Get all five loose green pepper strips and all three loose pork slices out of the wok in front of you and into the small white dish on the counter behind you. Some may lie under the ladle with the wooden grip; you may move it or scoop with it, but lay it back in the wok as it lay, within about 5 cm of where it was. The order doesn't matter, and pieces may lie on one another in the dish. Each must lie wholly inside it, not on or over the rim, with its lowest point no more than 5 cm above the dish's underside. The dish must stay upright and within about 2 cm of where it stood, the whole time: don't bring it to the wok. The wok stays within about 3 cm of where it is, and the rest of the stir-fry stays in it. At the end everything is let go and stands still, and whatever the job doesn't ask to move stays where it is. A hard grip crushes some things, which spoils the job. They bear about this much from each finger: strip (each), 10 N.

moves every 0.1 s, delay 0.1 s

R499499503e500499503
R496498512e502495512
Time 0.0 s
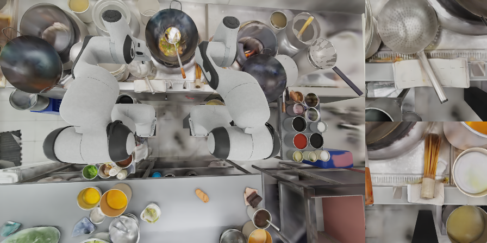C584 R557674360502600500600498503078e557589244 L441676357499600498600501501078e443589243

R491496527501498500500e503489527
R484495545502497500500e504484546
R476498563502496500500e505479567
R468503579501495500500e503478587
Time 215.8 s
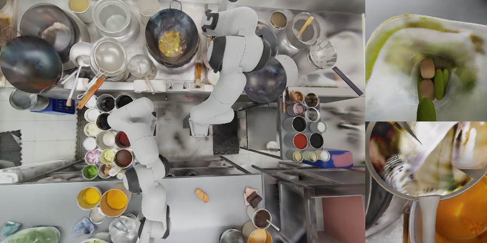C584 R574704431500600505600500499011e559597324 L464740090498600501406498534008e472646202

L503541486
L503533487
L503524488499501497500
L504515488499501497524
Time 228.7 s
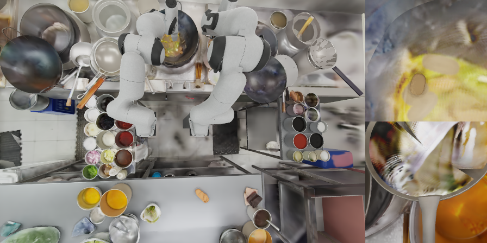C584 R574704431500600505600500499011e559597324 L496734464503597522522521405032e461636350

L509486509503503501500
L509487507502503501500
L509488507502503501500
L508490505
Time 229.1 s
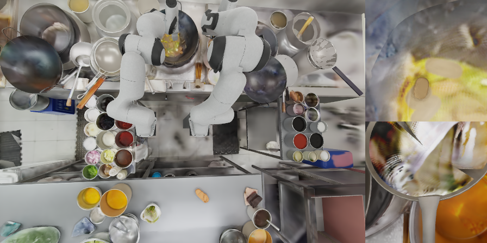C584 R574704431500600505600500499011e559597324 L497733465504597524520523405032e462636350

L507493502
L504497500
hold
L497501499
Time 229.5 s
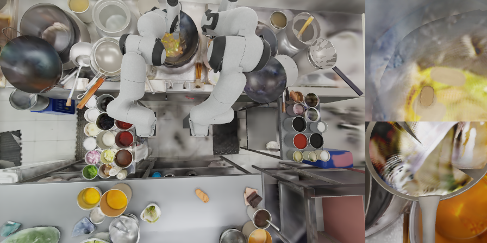C584 R574704431500600505600500499011e559597324 L500731466504597525518524405032e463636350

L496501499
L497501499
hold
hold
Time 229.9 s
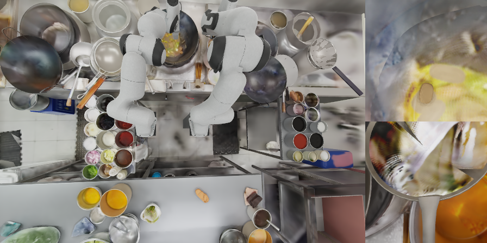C584 R574704431500600505600500499011e559597324 L499731466503597525518524405032e463637350

hold
hold
hold
hold
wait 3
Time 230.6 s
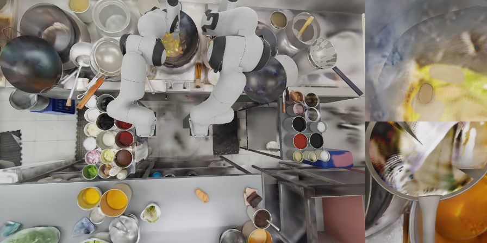C584 R574704431500600505600500499011e559597324 L499731466503597524518523405032e463637350

hold
L500512503500507502500
L501525507501514503500
L502537511501520505500
L502541514502521505500
L502535514502517504500
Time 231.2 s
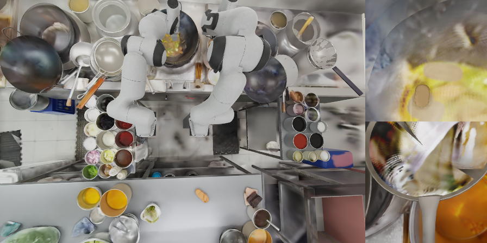C584 R574704431500600505600500499011e559597324 L499738466503597523503523403032e463642351

L502529515502512502500
L502522515503508501500
L501518514502506500500
L500515513502505500500
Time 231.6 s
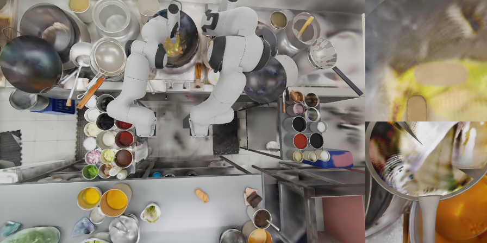C584 R574704431500600505600500499011e559597324 L500746468503597523494523403032e464650353

L500513511502504500500
L499511510502503500500
L499510509
L499509509
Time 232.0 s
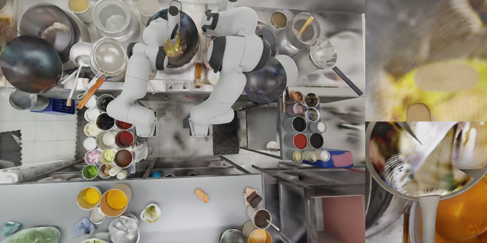C584 R574704431500600505600500499011e559597324 L500750469503597524490524403032e464655354

L499509508501502500500
L498507507
L498505506
L498502506
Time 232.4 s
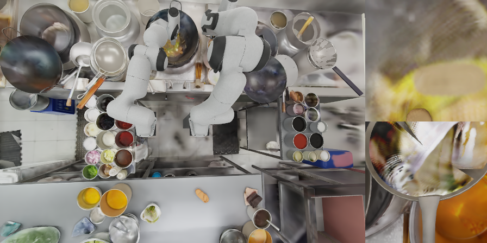C584 R574704431500600505600500499011e559597324 L500753470504597524490524404032e464658354

L498500505
L498500505
L498500504
L498500504
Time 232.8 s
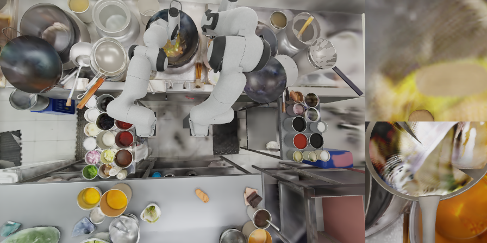C584 R574704431500600505600500499011e559597324 L500753471504597524489525404032e464660354

L498501502
hold
hold
hold
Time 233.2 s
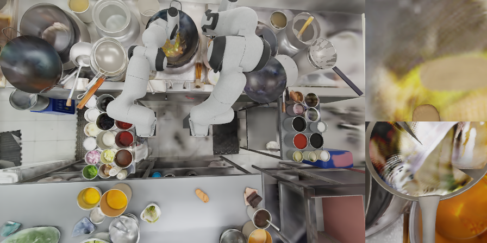C584 R574704431500600505600500499011e559597324 L499753472504597525488525404032e463660355

hold
hold
hold
L500500496497500502500
L499501492493500502500
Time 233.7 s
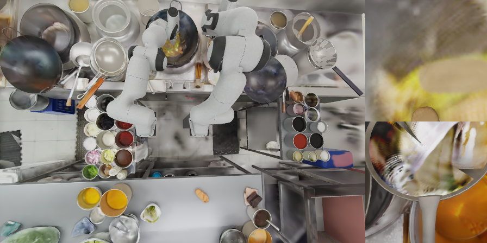C584 R574704431500600505600500499011e559597324 L500753472504597524488525404032e463661355

L499502489492500503500
L500502488492500503500
L500503488493500502500
L500504487494500502500
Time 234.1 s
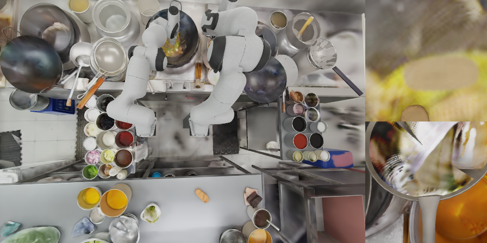C584 R574704431500600505600500499011e559597324 L499754468501599516488516402032e463661355

L501503491496500501500
L501503494
L501502494
L501502495
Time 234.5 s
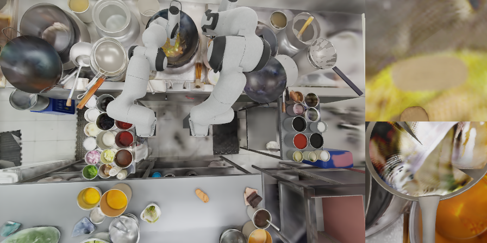C584 R574704431500600505600500499011e559597324 L499754467500599514488514402032e463661355

L501502495498500500481
L501502495498500500481
L501501497499500500492
L501501497
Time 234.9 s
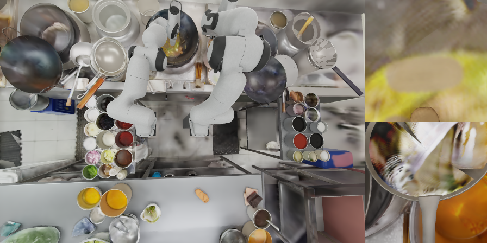C584 R574704431500600505600500499011e559597324 L499755467500599513488513402013e463660355

L501501497
L501501498
L501484496
L501468494
L500452494
L499438494
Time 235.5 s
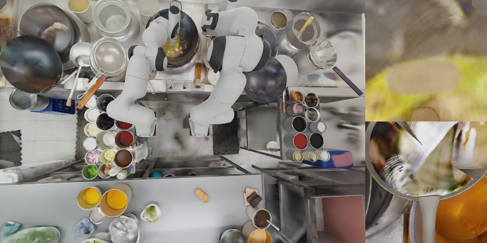C584 R574704431500600505600500499011e559597324 L500751466501599513488513402013e463657354

L497432493
L496431492
L495450491
L494470491
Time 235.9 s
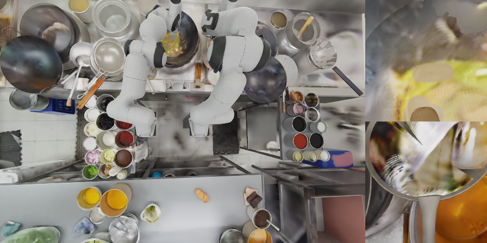C584 R574704431500600505600500499011e559597324 L500736467500599513488513402013e463647353

L494487492
L495496494
L495498496
L495495498
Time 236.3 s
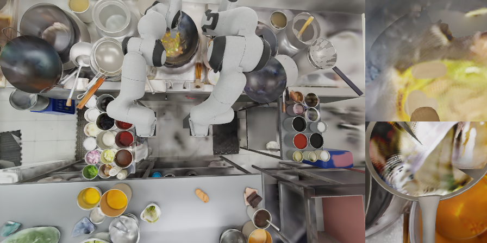C584 R574704431500600505600500499011e559597324 L500732465499599512487512402013e463642352

L496493500
L497493500
L500495500
L502498500
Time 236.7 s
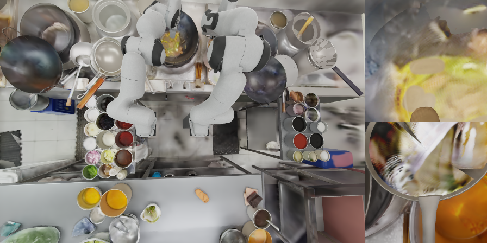C584 R574704431500600505600500499011e559597324 L498730464500599512488512401013e462640351

L503501500
L502503501
L501503501
L500502502
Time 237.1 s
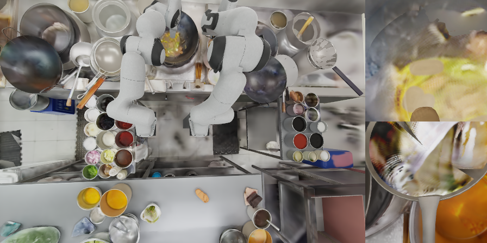C584 R574704431500600505600500499011e559597324 L499730464500599512488512401013e462639351

L500501502
L500501502
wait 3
L493498503500499501500e499500500
L472490507501496504500e494493499
L438477512502491508500e487482497
L395458514503484514500e479467492
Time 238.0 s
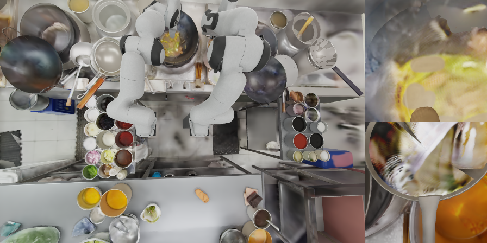C584 R574704431500600505600500499011e559597324 L494729466499599513491513401013e459638351

L351437509503477518500e470451485
L380446500501482515500e476455485
L356432485501477517500e472445477
L406452480499483513500e484458480
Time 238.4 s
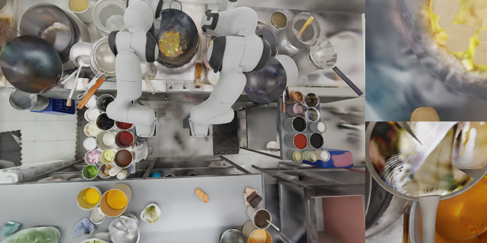C584 R574704431500600505600500499011e559597324 L459716472485598516507517402013e453631350

L368435464500475516500e478448471
L405451467499481512500e486460476
L357429445500471514500e476448464
L396445452499478510500e483459471
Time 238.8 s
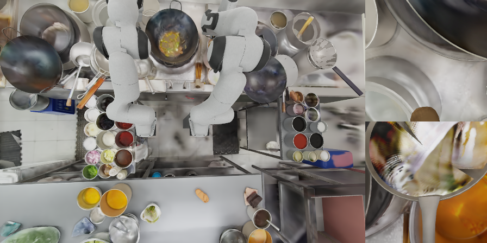C584 R574704431500600505600500499011e559597324 L419698465469594513528522407013e444618343

L353425421500467511500e475448456
L397444435500475508500e483459464
L361427397501465508500e477450448
L406447417500474506500e485462458
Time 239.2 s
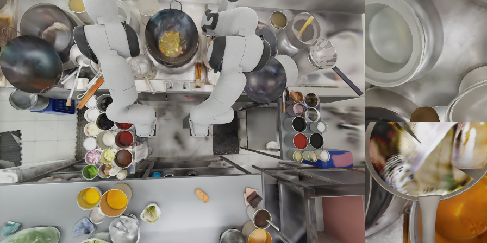C584 R574704431500600505600500499011e559597324 L378680448458591504552527419013e437607334

L376436374501463505500e479454441
L418454402501473503500e487465453
L396448358502463501500e482460436
L433464392502473500500e489470449
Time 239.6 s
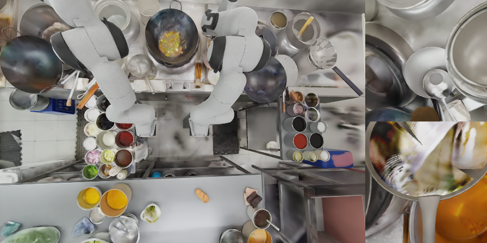C584 R574704431500600505600500499011e559597324 L343664416455589492574532441013e430598321

L421464348503463498500e486467432
L452476388503474498500e492475447
L446481348504465495500e491474430
L470488390503475495500e495481446
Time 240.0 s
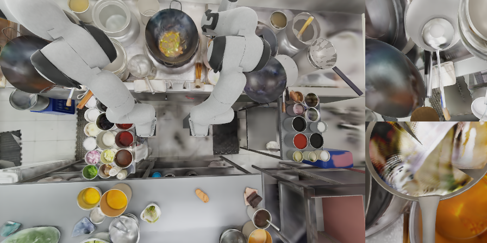C584 R574704431500600505600500499011e559597324 L319655377461590482590532469013e426590306

L469496355505468492500e494481430
L485499397504477494500e498487446
L489508369506471492500e499488433
L500517357507468489500e502491424
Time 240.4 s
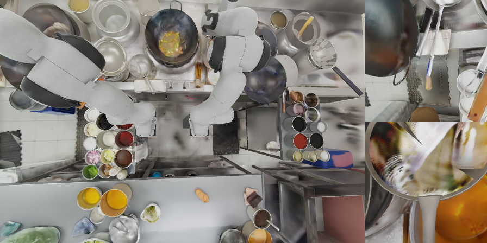C584 R574704431500600505600500499011e559597324 L309656340474594477596526498013e424586291

L506515389505475491500e503493438
L515523388507475489500e504497433
L523529401508476488500e504500434
L526530416507479488500e504502440
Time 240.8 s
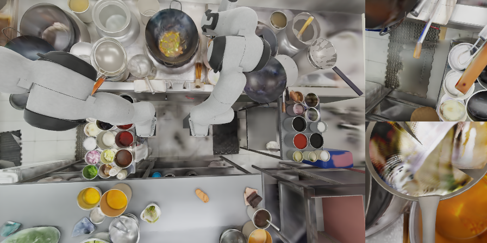C584 R574704431500600505600500499011e559597324 L308661308488597477596518523013e424584277

L523523441505485491500e504503452
L517513471503492494500e503503466
L511504491501496497500
L506498500
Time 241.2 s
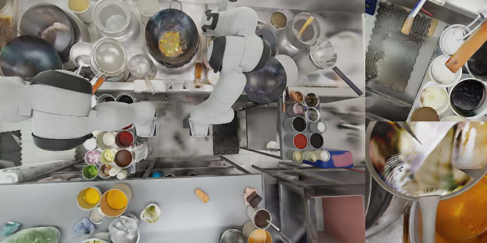C584 R574704431500600505600500499011e559597324 L313669289499599483592507538013e425585266

L503497501
L502497498
L502497496
L501496496
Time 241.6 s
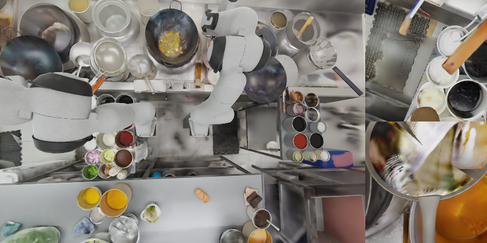C584 R574704431500600505600500499011e559597324 L315669290500598482592507539013e425585264

L500496497
L499496498
L499497499
L499498500
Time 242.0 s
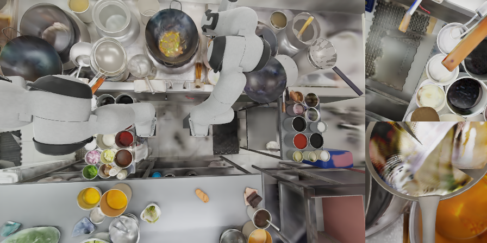C584 R574704431500600505600500499011e559597324 L315668289501598482592507539013e425585262

hold
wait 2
L496497493500498501500e500500499
L487489472503492504500e501502490
L475478438506483507500e503504476
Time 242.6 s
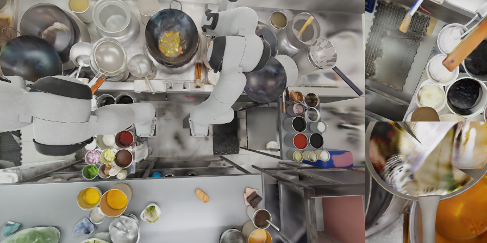C584 R574704431500600505600500499011e559597324 L314667288500598482591507541013e425586261

L466467395510472511500e507508459
L466460348515462514500e512514441
L477470379514470512500e512513448
L489474351516464514500e518519438
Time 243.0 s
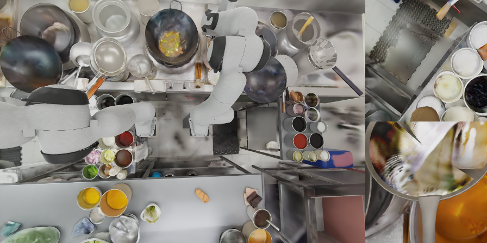C584 R574704431500600505600500499011e559597324 L305658251494599488572512568013e427588252

L508484321516456515500e523526432
L508489360511465513500e519521449
L532499323513457514500e527529441
L524502383510470511500e520523457
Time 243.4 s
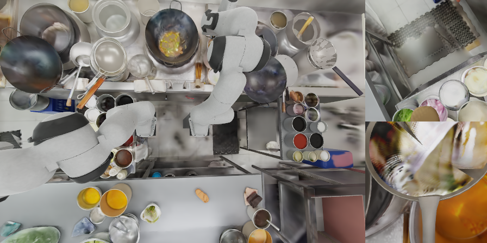C584 R574704431500600505600500499011e559597324 L309655208489599495543509590013e431593238

L555516342510459511500e527531451
L541511389507470509500e521524465
L581530345507458509500e531534457
L560521389505469508500e525527468
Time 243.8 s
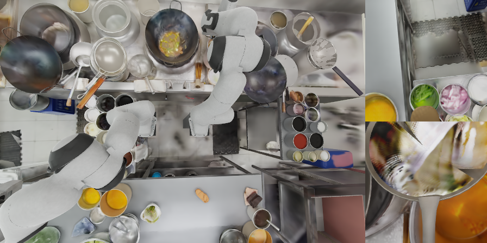C584 R574704431500600505600500499011e559597324 L328662161484599499501501600013e439601224

L606544356506458507500e535539461
L577531399504470506500e527530471
L623554377504459504500e536541467
L588537414502470505500e527531476
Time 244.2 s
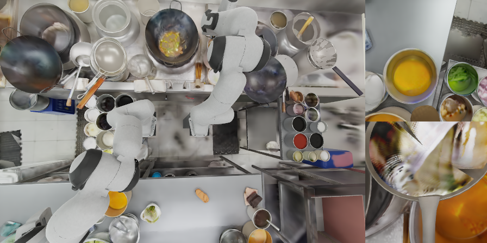C584 R574704431500600505600500499011e559597324 L360678125485599499465495593013e448611215

L632559401502461502500e536541474
L594539431501472503500e526531482
L634558426501465499500e533539481
L594537449499475501500e524529487
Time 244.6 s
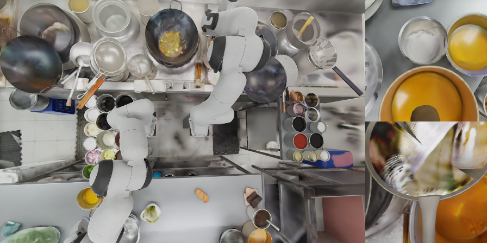C584 R574704431500600505600500499011e559597324 L397697103488599500435492576013e457621208

L627552449500469497500e531536488
L589532463498478499500e523526492
L614542466498474496500e527531493
L621545473498473495500e528533494
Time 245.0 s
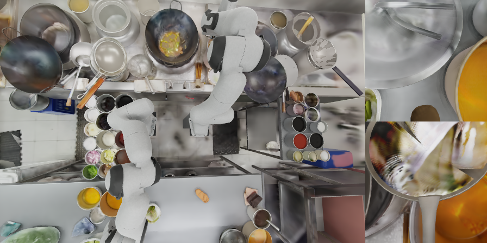C584 R574704431500600505600500499011e559597324 L431715094495600502418495556013e464630205

L621544479498474495500e527532496
L594531484497480497500e523526498
L554513485496488500500e514516499
L521496485494494501500
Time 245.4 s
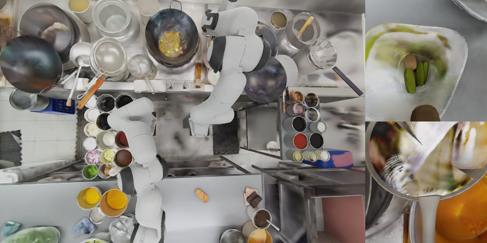C584 R574704431500600505600500499011e559597324 L462730094501600505407499537013e470637204

L503486484494497501500
L499482485494498501500
L502483486494499501500
L505484487494499501500
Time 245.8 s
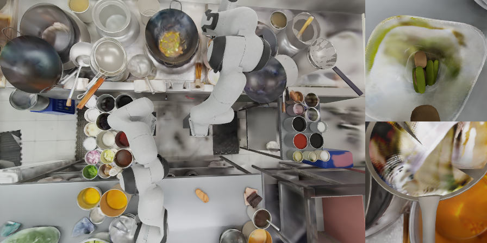C584 R574704431500600505600500499011e559597324 L462730092501600504407500536013e471639203

L507486490495499501500
L505490494497499501500
L503494499
L501497502
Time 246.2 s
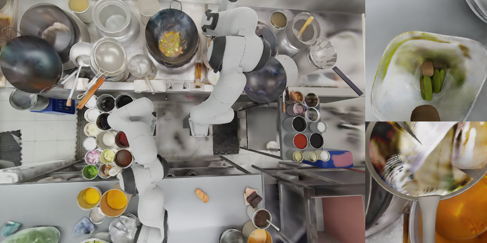C584 R574704431500600505600500499011e559597324 L463727089501600500406501535013e471639203

L499499503
L498500503
L498500503
L498501503
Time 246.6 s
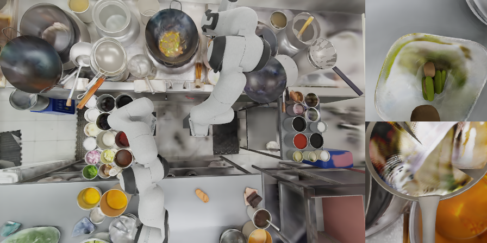C584 R574704431500600505600500499011e559597324 L464727089501600500406501534013e471639203

L499501503
L499500502
L500499502
hold
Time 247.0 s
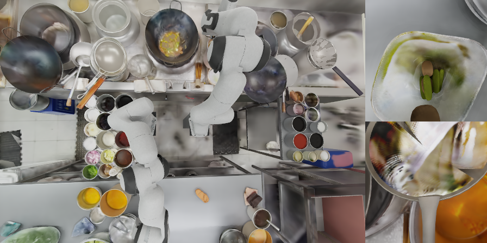C584 R574704431500600505600500499011e559597324 L463727090500600500406500535013e471639204

hold
hold
hold
hold
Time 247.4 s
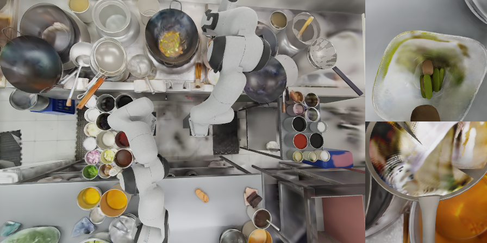C584 R574704431500600505600500499011e559597324 L463727090501600500406501535013e471639204

hold
R496500500 L499516497
R491500501 L498530495
R487501501 L498545492
R487501501 L498543491
R480501502502500500490 L499548490
R475501503504500500490 L500550488
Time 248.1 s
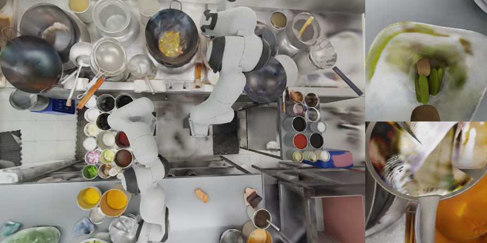C584 R571705431500600505600500501011e558597324 L462736091498600501406498534013e471643202

R469501505506500501490 L501553486
R474500505506500500490 L502544486
R468500505507499501490 L502533486499501497500
R462499506509499501490 L503522487498502497500
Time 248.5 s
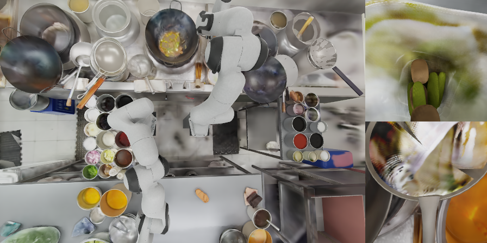C584 R564705431499600506600500503011e557597324 L461747091497600501406497534013e471649201

R456499506510498501490 L504514488498502497500e495524495
R450500506511498501490 L505510489498502496516
R448500506511498501490 L504509490499501497516
R449500506511498501490 L503508491499500498509
